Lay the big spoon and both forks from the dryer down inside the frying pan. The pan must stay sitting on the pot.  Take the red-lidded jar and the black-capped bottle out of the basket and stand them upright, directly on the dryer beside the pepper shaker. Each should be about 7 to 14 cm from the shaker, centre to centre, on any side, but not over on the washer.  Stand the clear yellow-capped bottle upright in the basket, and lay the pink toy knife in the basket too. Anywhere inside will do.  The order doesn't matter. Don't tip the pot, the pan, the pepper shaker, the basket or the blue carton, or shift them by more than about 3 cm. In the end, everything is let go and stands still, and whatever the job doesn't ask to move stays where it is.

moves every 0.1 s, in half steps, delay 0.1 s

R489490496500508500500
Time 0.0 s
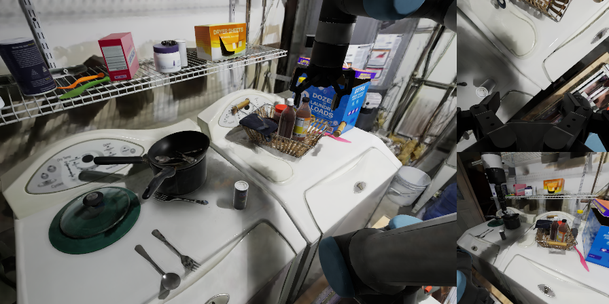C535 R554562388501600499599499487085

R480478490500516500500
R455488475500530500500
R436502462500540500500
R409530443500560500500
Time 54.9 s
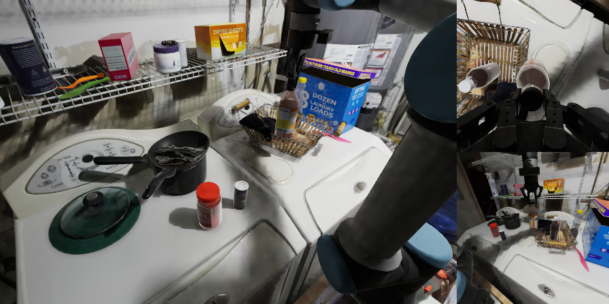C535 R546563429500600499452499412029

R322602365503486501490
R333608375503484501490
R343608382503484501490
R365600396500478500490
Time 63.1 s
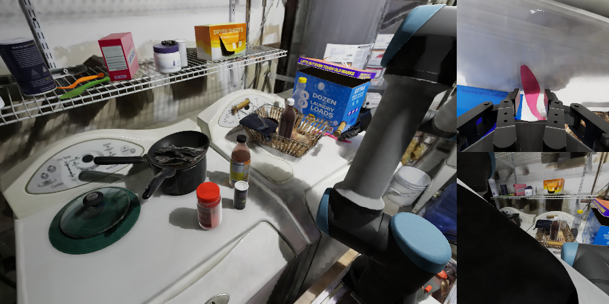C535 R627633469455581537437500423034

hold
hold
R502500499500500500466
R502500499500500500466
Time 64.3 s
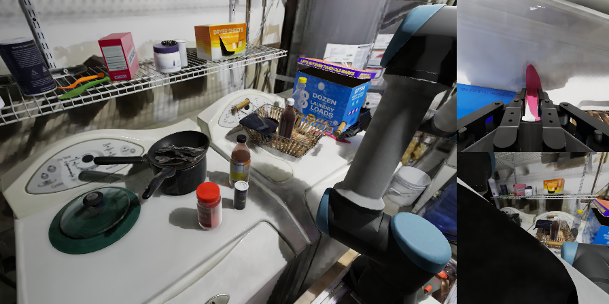C535 R627633469454581537437500422015

R504498498500500500486
R504498498500500500486
R504498498
R504498498
R509498487
R515498475499504498490
R522498458499506498490
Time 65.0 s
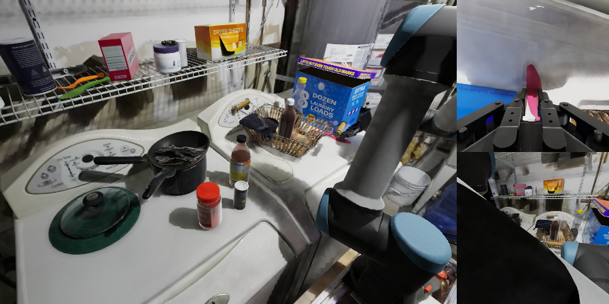C535 R627633469454581537437500422014

R529500444499508498490
R531502435499510498490
R533504429497510499490
R500500500500500500490
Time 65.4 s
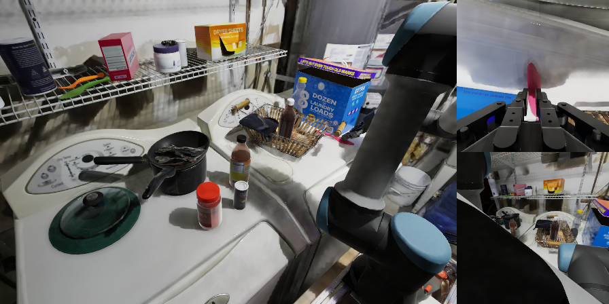C535 R629632465455580539436500424011

R500500500
R492488517500498500490
R492486517500498500491
R494486511498498501491
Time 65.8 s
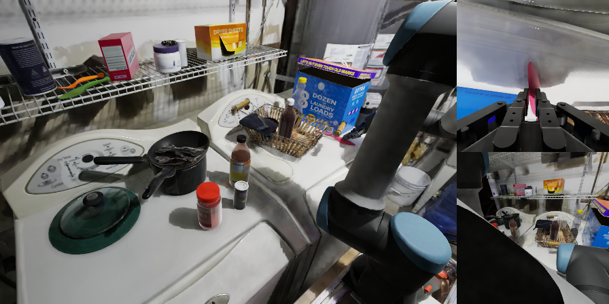C535 R629631465455580539435501424009

R496488506
R499492503
R501494502
R501496502
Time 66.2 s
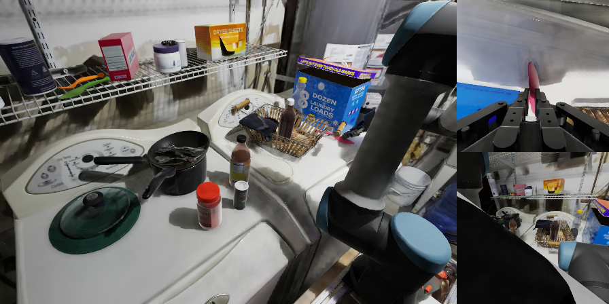C535 R629630466454580538436500423008

R501496502
R501496502
hold
hold
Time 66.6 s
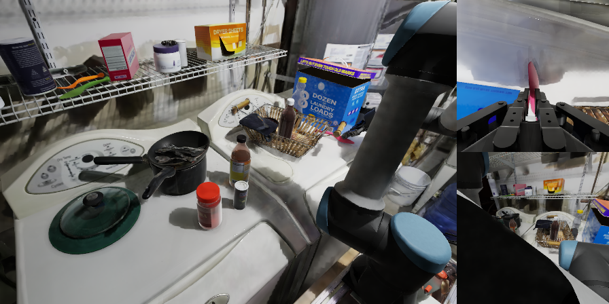C535 R629629466454580538436500423008

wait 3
R507500486502502499492
R511502473502504499492
R521504455500508500492
R526506442500510500492
R526506442500510500492
R523506445500508500492
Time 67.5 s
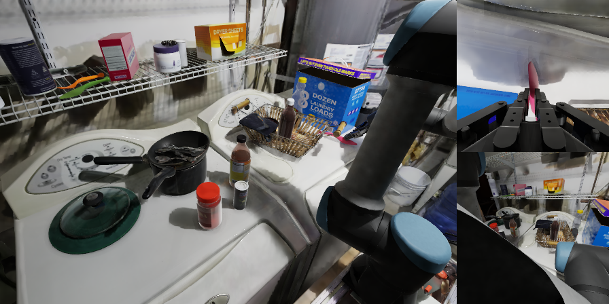C535 R630629462456580539434500425008

R517504461
R511504473
R508504483
R504504489
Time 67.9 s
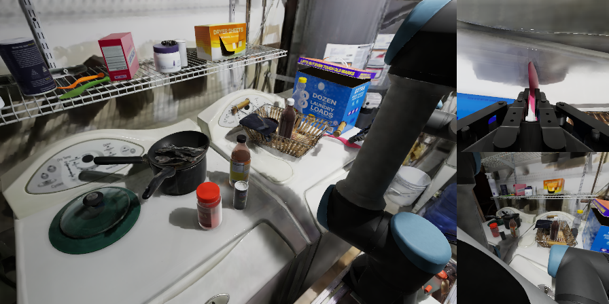C535 R632629457457580541432501427008

R504504494
R502504495
R502504495
R501504497
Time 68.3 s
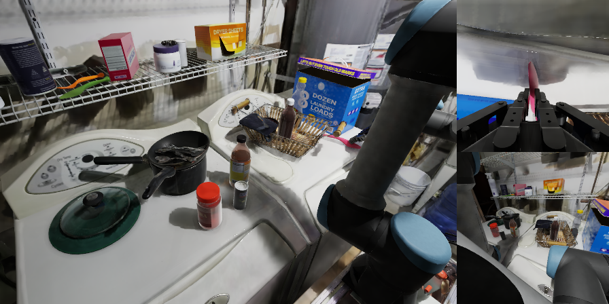C535 R633629456457580541432501427008

hold
hold
hold
R498500501500500500524
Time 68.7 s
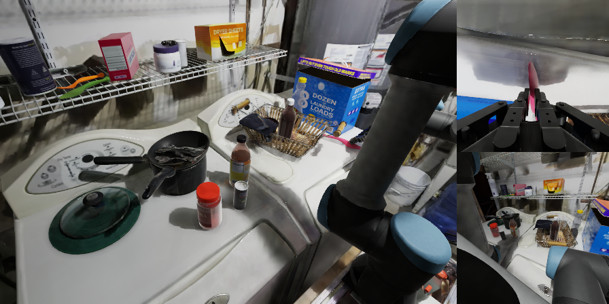C535 R633630456457580541432500427008

R498500501500500500524
R500500500500500500524
R500500500500500500524
R500498500500500500519
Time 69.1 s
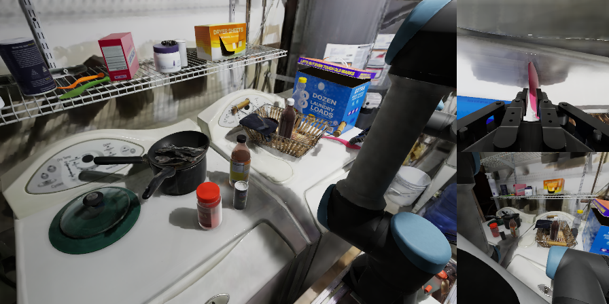C535 R633630456457580541432500427020

R500498500
hold
R500500500
R490496511499496498500
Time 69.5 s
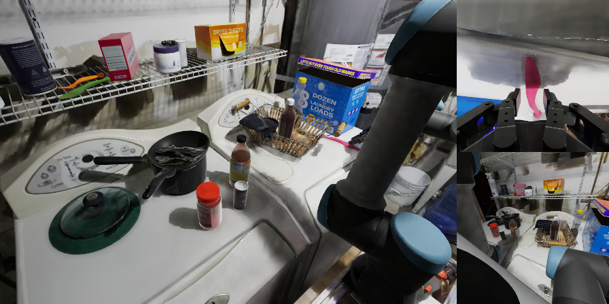C535 R633630456457580541432500427032

R480492523496492497500
R463484539495486494500
R448478553491480491500
R446498554492484493500
R448520549493488494500
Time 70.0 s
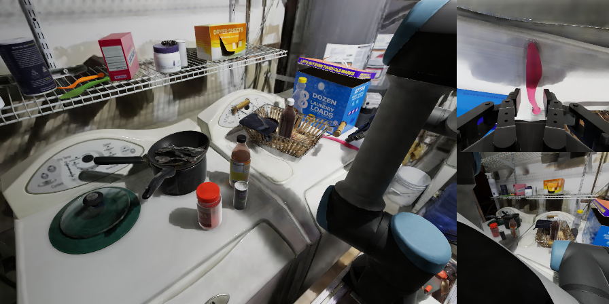C535 R629628459457582537435500424032

R458532537496492497500
R469538528
R479532521
R485526516
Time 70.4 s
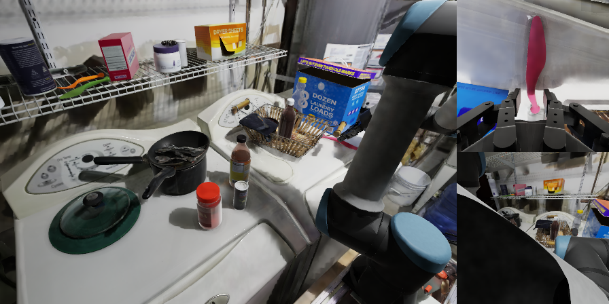C535 R624631464457584534439500421032

R490518511
R494512507
R495508504
R496506502
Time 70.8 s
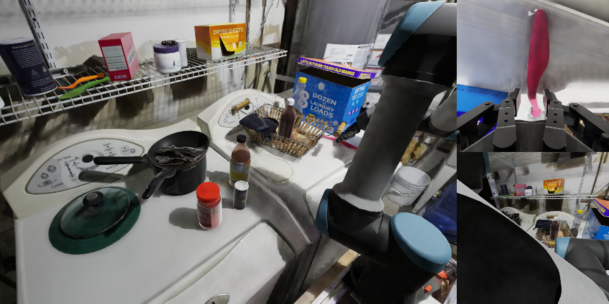C535 R623633465457584534439500421032

R498504501500500500468
R498504501500500500468
R498504501500500500468
hold
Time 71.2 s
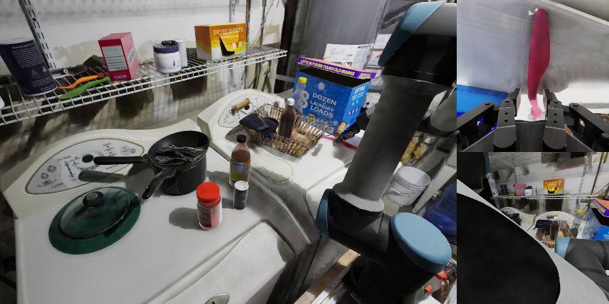C535 R623633466457584534439500421028

R499496498500500500477
R501490497500500500486
R506478493498500501486
R511466490498500501486
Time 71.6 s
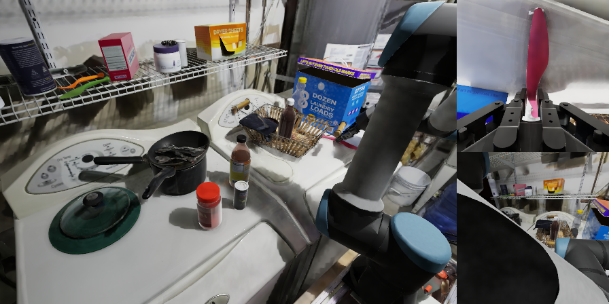C535 R623634466457584534439500421015

R515458489
R519454489
R518462491
R515472495
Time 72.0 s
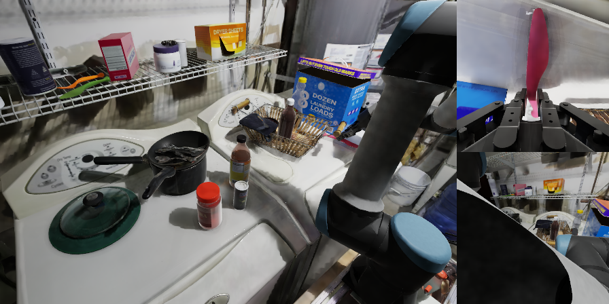C535 R623630464456584533439499421015

R512480497
R509484500
R507488501
R507488501
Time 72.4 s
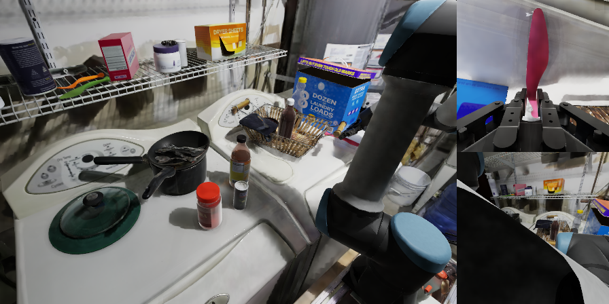C535 R624628464456584532439499421015

R507490501
R504492500
R504496500
hold
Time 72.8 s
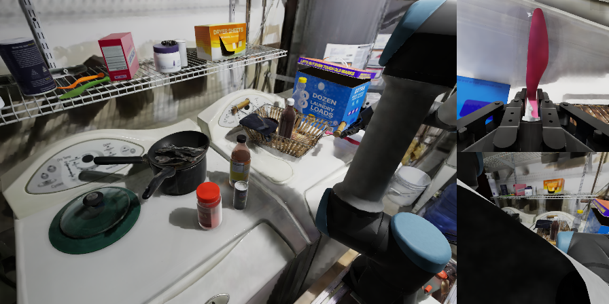C535 R625627464456584533439499421015

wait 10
R508488494500504500490
R517474490499508498490
R537446480499518498490
R553420471498526496490
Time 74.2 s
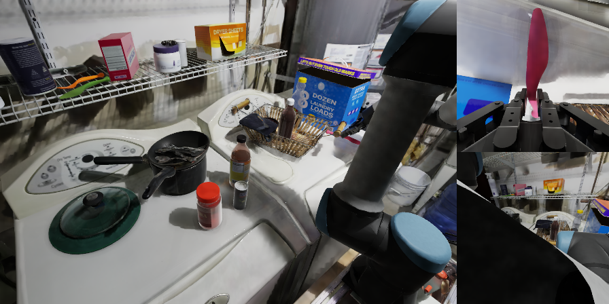C535 R626626463457584534438500422015

R555384463497540495490
R553358457495550494490
R514346460494562492490
R476342467494572492490
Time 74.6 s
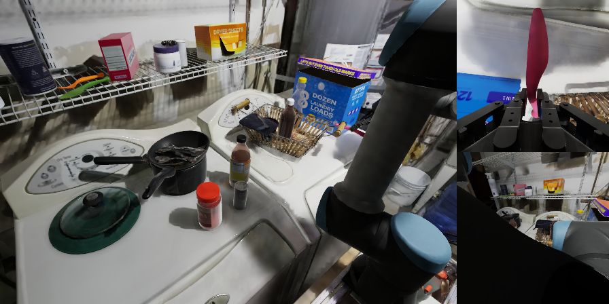C535 R632614460464585538427500431015

R417356479493582490490
R367370490495590489490
R326400502495596489490
R301424509495600489490
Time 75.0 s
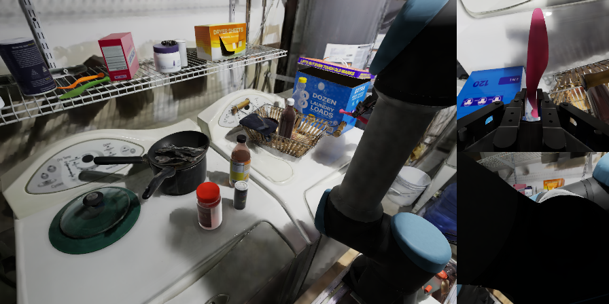C535 R622595457484588544407502463015

R298474517497596488490
R301514523498592490490
R319574519498582490490
R339622514498572492490
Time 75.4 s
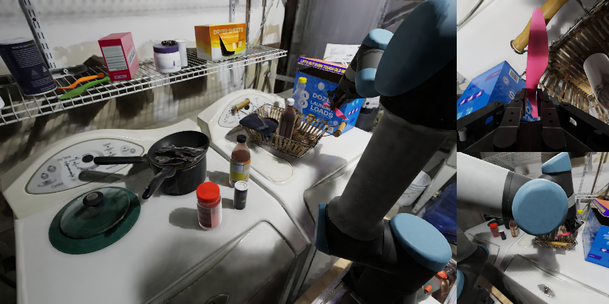C535 R601593459504590543400505497015

R368654507499552494490
R395674497500534496490
R421664491501518497490
R440648486501508497490
